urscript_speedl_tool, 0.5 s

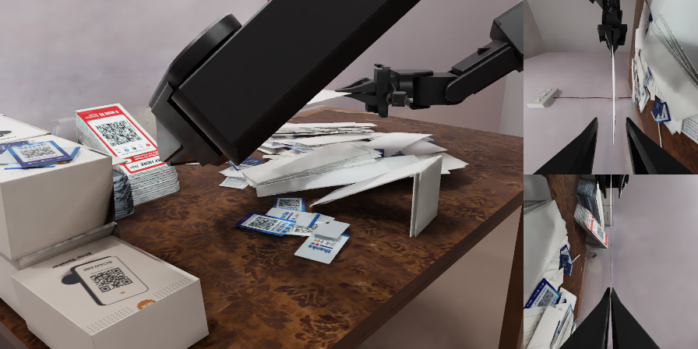R 159 194 1060, -100 1 -10, -1 -100 0, 1. L -34 193 891, 55 -2 84, 1 100 1, 35. Camera 358, 0 33 94, 100 1 0

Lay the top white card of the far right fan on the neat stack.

speedl(in_tool([0.000, 0.001, 0.001, -0.01, 0.00, 0.00]), a=5) # right
rq_move(165) # right
speedl(in_tool([-0.002, 0.002, 0.000, 0.01, 0.01, -0.02]), a=5) # left
rq_move(255) # left
